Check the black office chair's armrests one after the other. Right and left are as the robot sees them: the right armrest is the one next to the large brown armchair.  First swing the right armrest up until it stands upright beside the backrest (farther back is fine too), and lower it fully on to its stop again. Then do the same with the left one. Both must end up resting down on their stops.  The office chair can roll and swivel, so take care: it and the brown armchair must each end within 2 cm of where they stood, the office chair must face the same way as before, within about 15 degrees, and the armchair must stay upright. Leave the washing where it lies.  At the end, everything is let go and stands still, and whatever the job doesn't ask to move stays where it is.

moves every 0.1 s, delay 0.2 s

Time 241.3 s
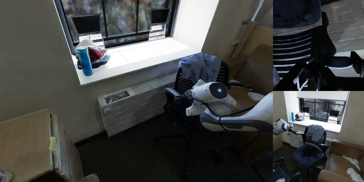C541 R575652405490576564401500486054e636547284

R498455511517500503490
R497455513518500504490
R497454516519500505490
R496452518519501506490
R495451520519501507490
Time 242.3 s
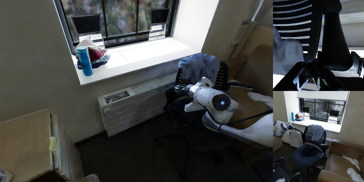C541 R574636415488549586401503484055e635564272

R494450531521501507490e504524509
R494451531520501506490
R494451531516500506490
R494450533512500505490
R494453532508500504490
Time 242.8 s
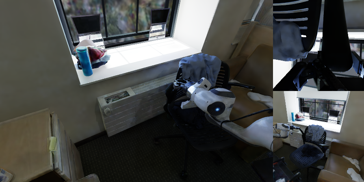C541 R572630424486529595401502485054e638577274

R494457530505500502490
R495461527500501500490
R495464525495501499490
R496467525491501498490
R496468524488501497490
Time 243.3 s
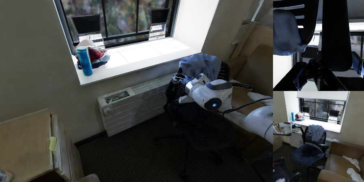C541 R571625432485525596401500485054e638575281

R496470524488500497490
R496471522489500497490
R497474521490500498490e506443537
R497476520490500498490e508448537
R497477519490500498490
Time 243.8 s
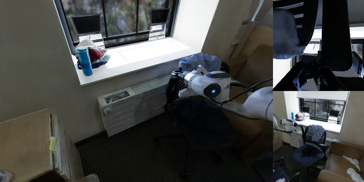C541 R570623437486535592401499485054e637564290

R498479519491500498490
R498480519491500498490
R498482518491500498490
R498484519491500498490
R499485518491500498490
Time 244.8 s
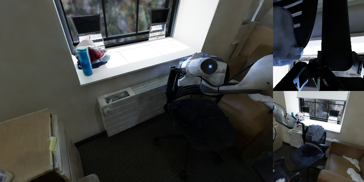C541 R569622448487556582401499485054e645548313

R500493517491500497490
R500494516491500497490
R501495516491500497490
R501498511493500498490
R502501507496500498490
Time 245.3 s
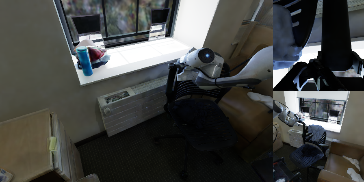C541 R568622453488565575401499485054e651549322

R502502504
R501504502
R500507499
R500509498
R499510497
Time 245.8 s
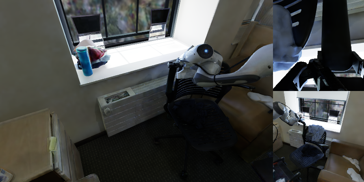C541 R569622454489567573401499486054e653550325

R499510497
R499510497
R499510497
R499510497
R499510497
R499510497
R499510497
R499510497
R501510490502499499490
R503511483505499500490
R505511476508499500490
R507512469509499500490
R510513464509500500490
R513514462509501500490
R515515461508502500490
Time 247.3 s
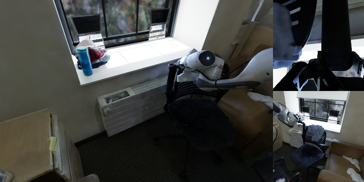C541 R568622451486560579401498484054e649549319

R516516461508502500490
R516517464508502500490
R515517468508502500490
R515517471509502500490
R514517473509502500490
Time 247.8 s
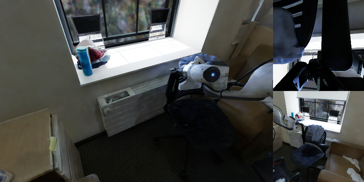C541 R569622442485548587401499484054e640551303

R514517474510502501490
R514517475510502501490
R514517476508502500490
R514517476506501500490
R514518476503501500490
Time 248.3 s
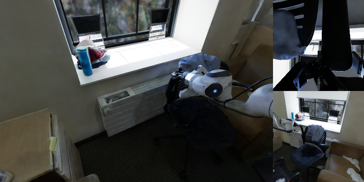C541 R570623435485537592401499484054e637561290

R515518476
R515519475
R515520474
R515522472494501498490
R516523471490501497490e497474485
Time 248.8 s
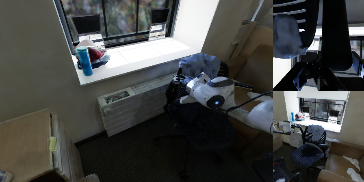C541 R571626428485530594401499484054e636569280

R516526470486501497490
R516529469483501496490
R516533468481501496490
R516536467480501495490
R516538468479501495490
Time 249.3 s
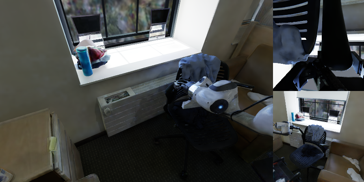C541 R573631420485536592401499484054e636565275

R516539468479500494490
R515540470479500494490
R515539471479500494490
R515539473480500494490
R514537475480500494490
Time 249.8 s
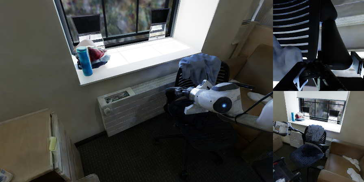C541 R574639412486551585401498485054e635554277

R514536477481500494490
R514534479481500494490
R513532482483500494490
R513530484485500494490
R513526486487500494490
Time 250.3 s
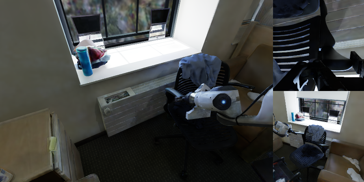C541 R575653404487568572401497485054e637545287

R512523488489499494490
R512520490491499494490
R512517491492499494490
R512515492493499494490
R512518491493499494490
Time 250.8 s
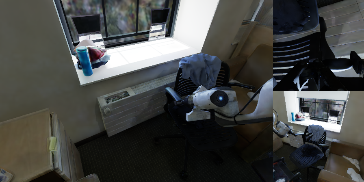C541 R575661402488576563401495486054e639542296

R512520490493499494490
R513523489493499493490
R513523489494499494490
R513523489495498494490
R513523488495498494490
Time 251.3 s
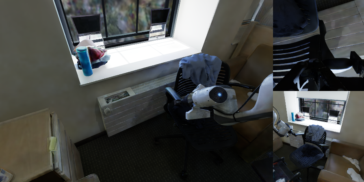C541 R575661402488579560401495487054e641540299

R513523488496498494490
R513523488496498494490
R513523488496498494490
R513523488496498494490
R513523488496498494490
R511513490496498494535
R508503493496498494535
R508503493496498494535
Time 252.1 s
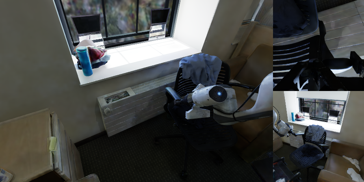C541 R575661402488579560401495487054e641539300

R506498495497498494526
R504487492498498495517
R503480488498498495507
R504470482498498495500
R506463476498498495500
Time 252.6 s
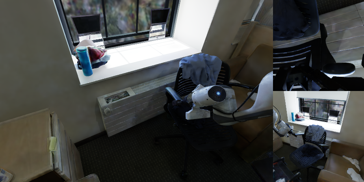C541 R576662401489581558401496487088e642539301

R511458469498498494500
R515456464498498494500
R519458464498498494500
R521462466498499494500
R523470471498499494500
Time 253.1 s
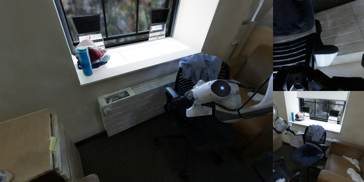C541 R572651397488581558401495486088e643530298

R523477476498499494500
R522485481499499494500
R520491486499499494500
R518494488499499494500
R517495490499499494500
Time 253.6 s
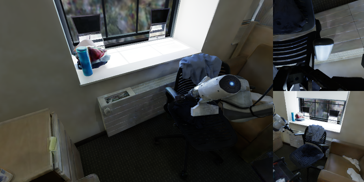C541 R573642391488581557401495486088e645521292

R516495491499498495500
R515495490499498495500
R512495491499499496500
R509495493499499497500
R505497496
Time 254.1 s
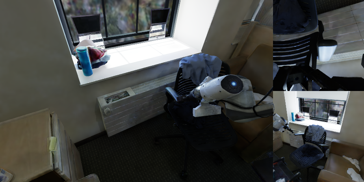C541 R576642389490582557401498486088e646519292

R502499499
hold
R498502502
R498502502
R497502502
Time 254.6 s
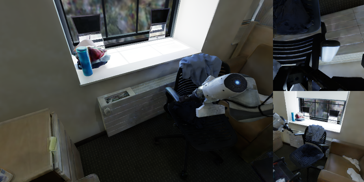C541 R578640387492582556401500485088e648516291

R497502502
R497502502
R497502502
R497502502
R497502502
R497502502
R497502502
R497502502
R498502501
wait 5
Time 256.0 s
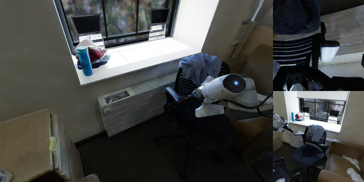C541 R577641388492582556401500485088e647517291

hold
hold
hold
hold
hold
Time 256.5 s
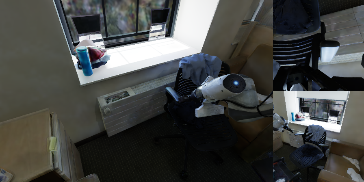C541 R577641388492582556401500485088e647517291

hold
hold
hold
hold
hold
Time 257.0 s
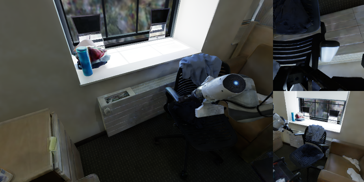C541 R577641388492582556401500485088e647517291

done
